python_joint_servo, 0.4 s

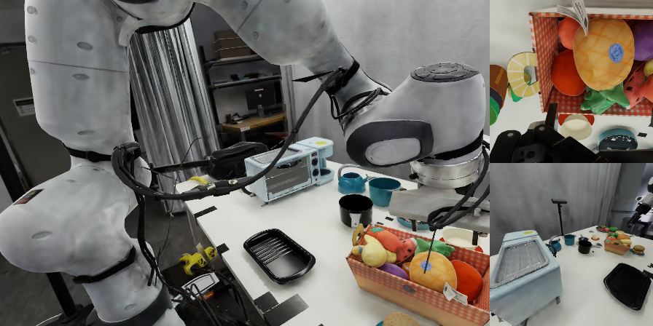R joints -31 16 8 -128 28 158 -66, 563 -228 202, 32 8 -94, -30 95 -2, 87. Camera 65 -426 554, 41 86 -31, 86 -48 -18
arm.servo_j([-0.544, 0.275, 0.137, -2.231, 0.484, 2.756, -1.144])
arm.gripper.move(0.087)

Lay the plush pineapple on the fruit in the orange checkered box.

arm.servo_j([-0.536, 0.199, 0.117, -2.290, 0.453, 2.714, -1.090])
